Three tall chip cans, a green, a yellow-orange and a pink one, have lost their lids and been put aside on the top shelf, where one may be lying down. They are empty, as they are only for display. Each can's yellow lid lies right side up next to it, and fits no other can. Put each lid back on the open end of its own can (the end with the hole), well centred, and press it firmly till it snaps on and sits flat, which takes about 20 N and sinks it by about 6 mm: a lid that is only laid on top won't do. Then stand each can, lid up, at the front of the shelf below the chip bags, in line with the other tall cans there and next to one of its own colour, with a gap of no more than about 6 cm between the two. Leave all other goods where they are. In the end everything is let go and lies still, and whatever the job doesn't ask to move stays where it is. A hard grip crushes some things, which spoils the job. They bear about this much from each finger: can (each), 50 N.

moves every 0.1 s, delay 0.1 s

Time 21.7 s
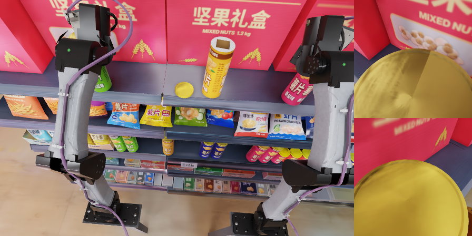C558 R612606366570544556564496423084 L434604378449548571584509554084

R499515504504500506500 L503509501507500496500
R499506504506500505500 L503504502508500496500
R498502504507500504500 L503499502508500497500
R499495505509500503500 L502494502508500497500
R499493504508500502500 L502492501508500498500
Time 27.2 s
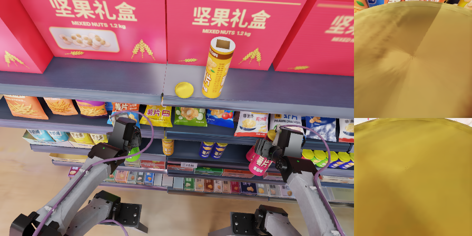C558 R598687333525574562593501462068 L455681345489571570599501515068

R494523515506495499490 L511533507503502501490
R492533513504495499490 L512541506502502501490
R492525511504495499490 L508533505
R492523512505495499490 L506531506503500501490
R493522515506495499490 L507530508505500501490
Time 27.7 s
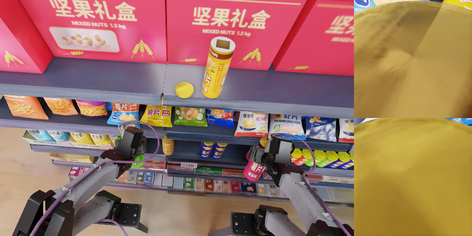C558 R597702333523576561593501464068 L459696345492573568599501510068

R492531514505495500490 L508539506504500501490
R492524512504495500490 L505531503503499502490
R492523513505496500490 L505528505506499502490
R492522516506496499490 L506527508509498501490
R491531515505496500490 L507537506509498502490
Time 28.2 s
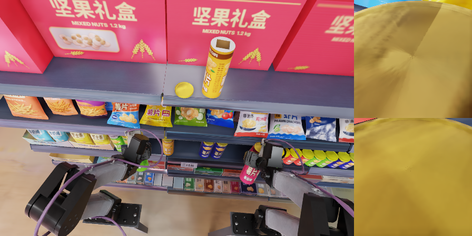C558 R595715333521578560594501466068 L462709345494573568600501508068

R493524511504497500490 L503528504508498502490
R493522513505498500490 L504523506511498501490
R493522516507498500490 L506521511515497500490
R492532514505498500490 L508531508514497501490
R494524509504499500490 L503522504512497501490
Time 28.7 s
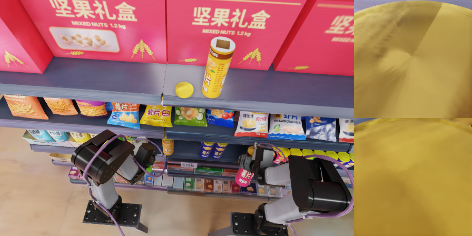C558 R593731333518581556595500469068 L466729344493571570600503506068

R495522512506500500490 L503516508514496500490
R495522517508500500490 L505515514516496499490
R495532516506500500490 L505527511513497500490
R497534520509500499490 L502532513511497501490
R499529531515500498490 L500529517511497500490
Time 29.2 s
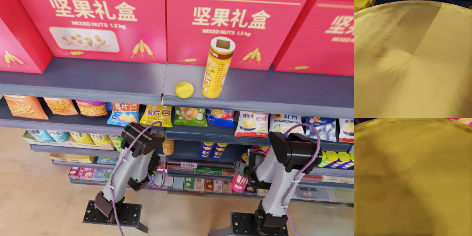C558 R591747332517583553595500470068 L469743345493566575600503507068

R500519533517501497490 L499520517510497501490
R501512537520501496490 L494517517507497502490
R503507537521501496490 L489515517504497503490
R504505532518501496490 L485516512501497505490
R505502527515501496490 L485517509499499506490
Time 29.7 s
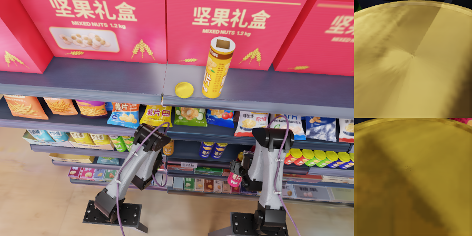C558 R592759341518574565595502470068 L471751354493558581599497511068

R505498524513501496490 L488515506499501506490
R506499522511501496490 L489515505498502506490
R505500515508500497490 L490514501498502506490
R504500510505500497490 L491512499498502506490
R504501508504500497490 L492511498498502505490
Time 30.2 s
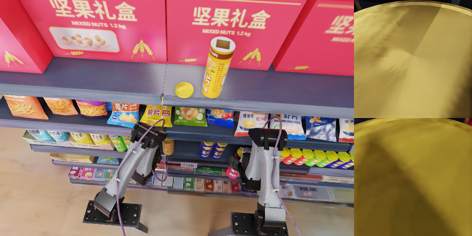C558 R592759348519567572595504470068 L470753359493557582599497511068

R504502508504500497490 L491511499498501505490
R505502509504500497490 L490510500498501505490
R504502505503500497490 L491511496498501505490
R504501504503500497490 L491512494497501505490
R503502504502500497490 L491512494497501505490
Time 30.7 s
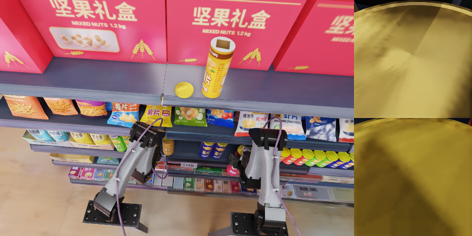C558 R593759352520564574595504470068 L470753363493555583599497510068

R503502503502500497490 L491511494497501505490
R503501502502500497490 L491510493497501505490
R503502499 L491511490497501505490
R503502498 L492511490497501505490
R503502499 L492511490497501505490
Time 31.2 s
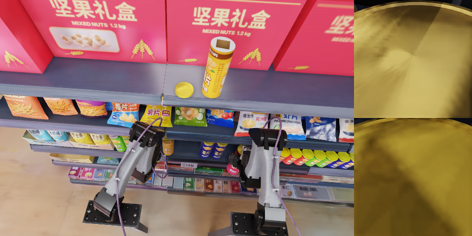C558 R594759353520563575596504471068 L470754363493555583599498510068

R503502499 L492509491497501504490
R502501499 L493507493498500504490
R502499501 L495503496
R502497502 L498500498
R501498502 L498499498
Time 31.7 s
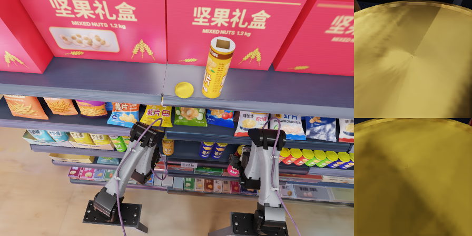C558 R594760352521563575596502471068 L468756362492557582600502509068

hold
hold
hold
hold
R500501501 L499500501
R500501502 L499500503
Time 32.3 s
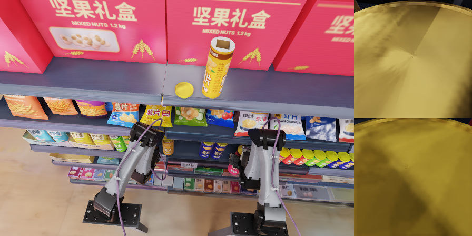C558 R594759353522562575596502471068 L468756362491556582600502509068

R501501506502500500490 L498500507
R502501509 L497501509501500500490
R503502512503500499490 L496502514502500500490
R503501515504500499490 L497502518502500500490
R503503515504500499490 L498503519502501500490
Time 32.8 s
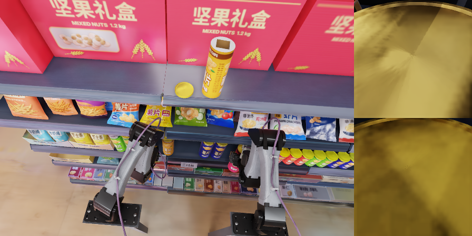C558 R595760356522559577596503470068 L467756364490555583599502511068

R504503515504500499490 L499503519502502500490
R505502516505500499490 L500506517502503501490
R505501518505500499490 L501507517501503500490
R504500518505500499490 L502506518501504500490
R503498519506499499490 L502504520502504499490
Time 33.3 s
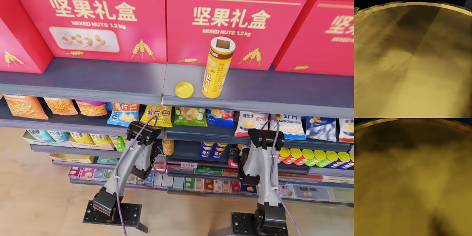C558 R597762362524555580595503470068 L465757371487551585599503513068

R503499518505499499490 L502504519502504500490
R503500517505499499490 L502506518502504500490
R503501516505499500490 L502506516502504500490
R502502515504499500490 L503506515502504499490
R501501510503499500490 L503504511501503499490
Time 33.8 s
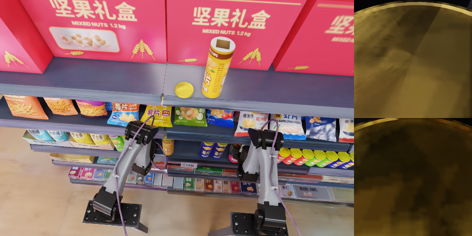C558 R599763369525549583595502470068 L464759378487547587599504513068

R499502507 L505505509501503498490
R499504505 L505506508500504498490
R499504505 L505507507500504498490
R499504504 L504508505500503499490
R498506503 L504509505499503499490
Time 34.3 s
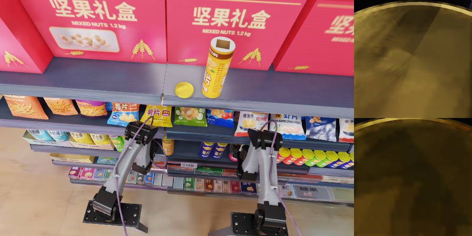C558 R599764371525548584595502470068 L464761380487546588599504512068

R498507502 L505507505500503498490
R498508500 L505505505500503498490
R498508499 L504503504499503498490
R498508498497499501490 L504503504499503498490
R498508497497499501490 L504503503499503498490
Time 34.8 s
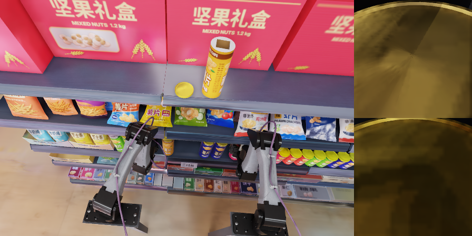C558 R600764373525545585595503470068 L464762380487546588599504512068

R498508497497499501490 L504503503499503498490
R498508497497499501490 L504503502499503499490
R498507497497499501490 L503503501
R498507497497499502490 L502503500
R498507496497499502490 L501503499
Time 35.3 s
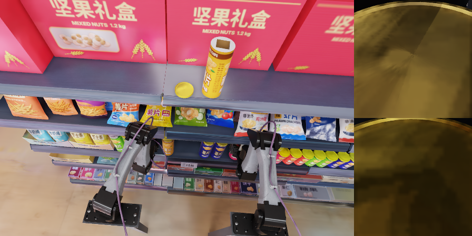C558 R600764373525545586595503470068 L465762381490546588599502510068

R498507496497499501490 L500503499
R499507496497499501490 L500503499
R499507496497499501490 L500503499
R499507496497499501490 L499503498
R499507497497500501490 L499503498
R499507496497500501490 L499503498
R499507496497500501490 L499503498
R499507496497500501490 L499503498
R499506497497499501490 L499502498
R499503496497500501490 L499501498
R499500496497500501490 L499500498
R499501496497500501516 L499500498499500500515
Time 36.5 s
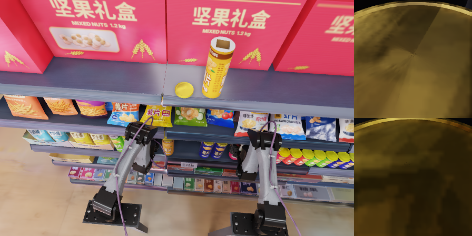C558 R600764373525545586595503470068 L465762381490546588599503510068

R499501496497500501516 L499500498499500500515
R499499497498500500511 L499500498499500500512
R500491501
R500489503503500500500
R500489503503500500500
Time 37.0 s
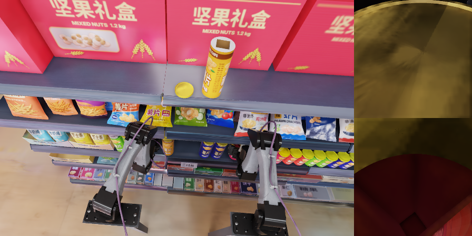C558 R599767371524550583596502471082 L465762381490546588599503510083

R500488503503500500500 L500498497
R500487502 L500498496
R499485499502500500500 L502495493499500499500
R498483497 L504492491
R496481491500500501500 L506489485498500499500
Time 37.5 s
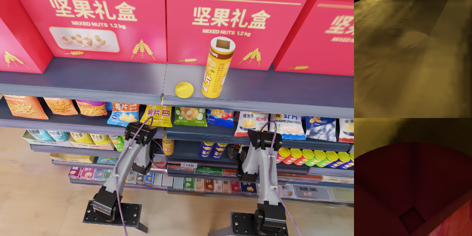C558 R599768367524553581596502471082 L464764378490549587599504509083

R494478489500500501500 L508484482499499498500
R492477482499500502500 L512480478499499497500
R491478478497500502500 L514476479500498496500
R492481486 L511476490503497496500
R490482486499500502500 L507477491502497497500
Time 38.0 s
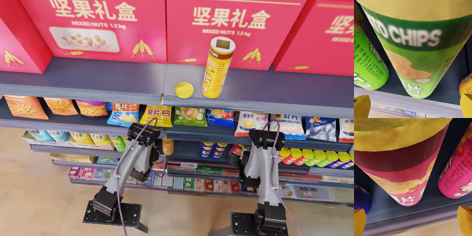C558 R597765353523563574595501470082 L466764365492559581600504507083

R489483482498500502500 L504480488501498497500
R489482478497500502500 L503480486500499498500
R490478475494500502500 L501481484498501497500
R491474477492501502500 L500481484496503496500
R492474481492501502500 L501482487496504496500
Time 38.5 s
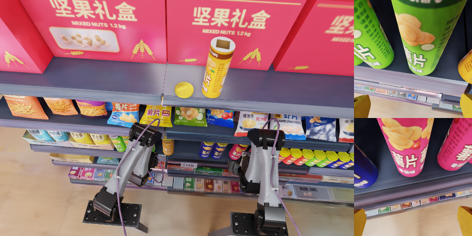C558 R592761341519572566596502470082 L463762354492566574600506505083

R491470483490501502500 L500484490496506495500
R491470481487501502500 L497486492495507495500
R491472481487501502500 L497487493496507496500
R487472483489502501500 L501487498498507497500
R483475481490502500500 L506488502500507498500
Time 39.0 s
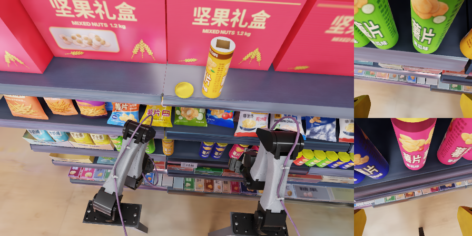C558 R589747338516577562595503470082 L459761347497574567600502502083

R482475480490502499500 L506487504501506499500
R483473486494504497500 L505487506502504499500
R484472491498506496500 L504488508503503500500
R483471492500506495500 L503489508503502500500
R491479494500506495500 L503490508503502500500
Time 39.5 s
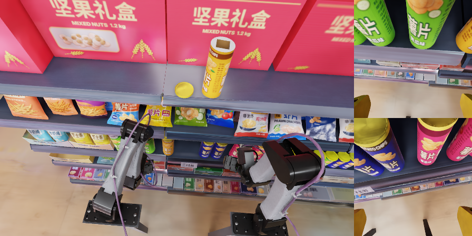C558 R578734336513579560596505473082 L460760346501576565600501497083

R492476498501507494500 L503490508503502500500
R489472502503508494500 L502491507503501500500
R482462506506507494500 L501494504
R487466508507506495500 L500498501
R490467506506507495500
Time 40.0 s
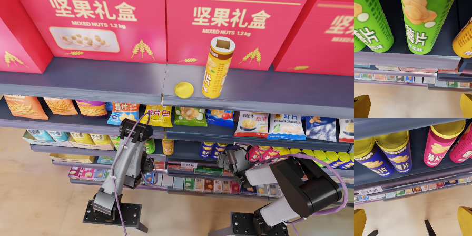C558 R569724335516577562596503471082 L460758347502574567600501496083

R490467504505507494500
R483460506507506494500
R487463508508506495500
R489463507508507494500
R489463505507507494500
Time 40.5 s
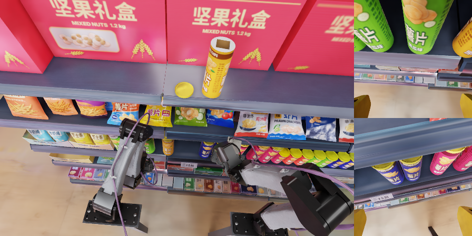C558 R561714337519573566595503469082 L460758347502574567600501496083

R482456506509507494500
R487460507509506495500
R489459506509507495500
R490458505509507494500
R483452506510506494500
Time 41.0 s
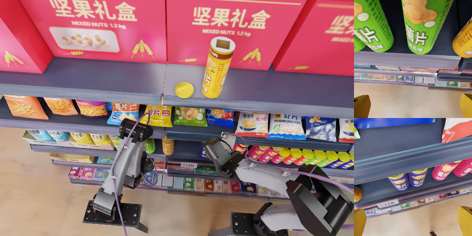C558 R553704339524568569594501467082 L460758347502574567600501496083

R487459506509505495500
R489461504509506494500
R490463503508506493500
R483457504509505492500
R488464505508505493500
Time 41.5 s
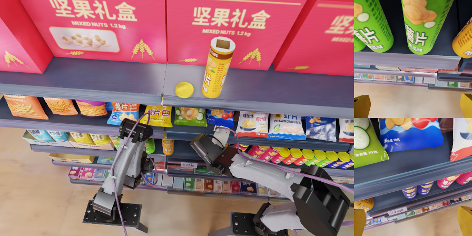C558 R543689342526561575594504465082 L460758348502574567600501496083

R490464504508505493500
R490464502508506492500
R484457503509505492500
R488463503509504493500
R490463503509505492500
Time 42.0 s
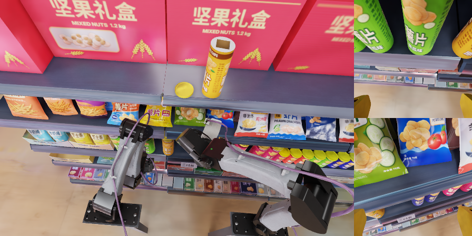C558 R533676344528555579593506463082 L460758348502574567600501496083

R490463502509505491500
R482457503510505491500
R488463502509504492500
R491463503509504492500
R491462505509504490500
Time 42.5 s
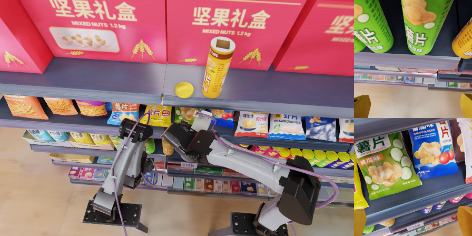C558 R525666346532549581592506461082 L460758348502574567600501496083

R484456507510504491500
R489464504509503491500
R491465506508504491500
R492464509508504490500
R484458514509504490500
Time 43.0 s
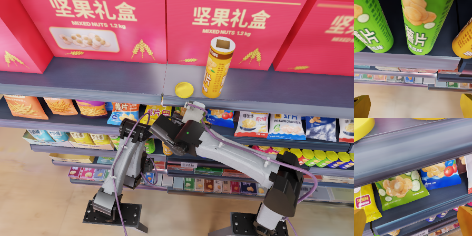C558 R517654351535543583591507459082 L460758348502574567600501496083

R492467509508503490500
R493468510508503490500
R492467512508503489500
R486462517509503490500
R492470512507502489500
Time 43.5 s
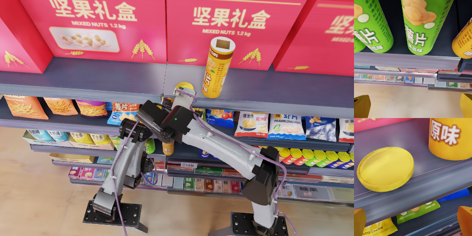C558 R509642358537536586590511457082 L460758348502574567600501496083

R499476512506502487500
R502480513505502486500
R500480517505502488500
R502484515505503489500
R506489514504503489500
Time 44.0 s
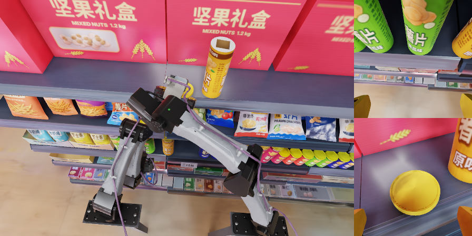C558 R505637363537532587590511458082 L460758348502574567600501496083

R509493511503503489500
R509494511503502490500
R508494511503502492500
R506495511504502493500
R506493510505502495500
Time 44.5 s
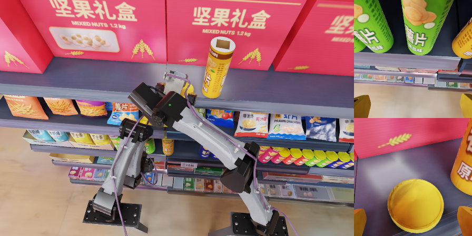C558 R506637368540530587590504457082 L460758348502574567600501496083

R506493509505502496500
R507489506505502497500
R507482503506502499500
R507480501506502500500
R507481499505502499500
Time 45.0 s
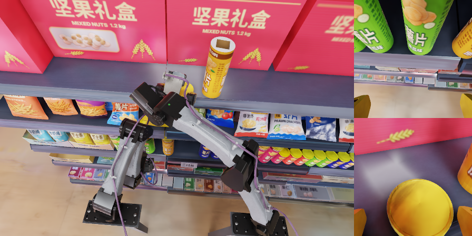C558 R506641370540530587591501458082 L460758348502574567600501496083

R508481499505503499500
R508481499505503499500
R508482498505503499500
R507485498504502499500
R505490498
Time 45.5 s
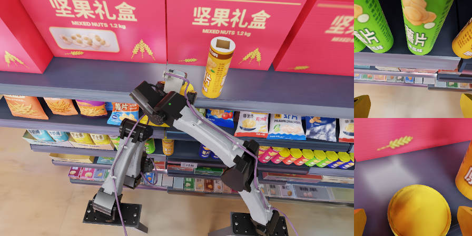C558 R507638371541527587590502456082 L460758348502574567600501496083

R504492498
R503494498
R502497499
hold
R499502500
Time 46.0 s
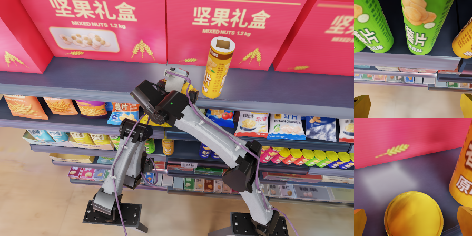C558 R508635370542525587590503456082 L460758348502574567600501496083

R498504501
R499505501
R498505501
R499505501
R498504501
R498504501
R498503501
R499503501
R500503503499500500510
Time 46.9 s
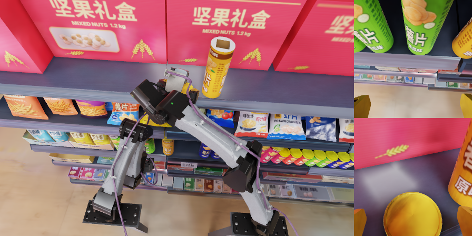C558 R508635370542525587590503456082 L460758348502574567600501496083

R501504506499500500510
R503508511499500500506
R504511514
R503515513
R501511510501498503500
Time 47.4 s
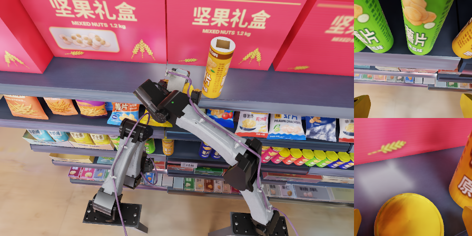C558 R511640373545525586589498454092 L460758348502574567600501496083

R498506505502497505500
R496510503500497504500
R494513502498497502500
R493516502495496500500
R494517501494496499500
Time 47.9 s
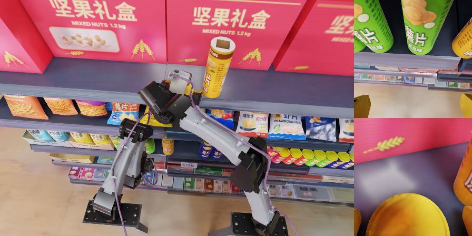C558 R512642375544524587589502454092 L460758348502574567600501496083

R495517500494496498500
R495517500493496498500
R495517500493496498500
R495517500493496497493
R495517500493496497493
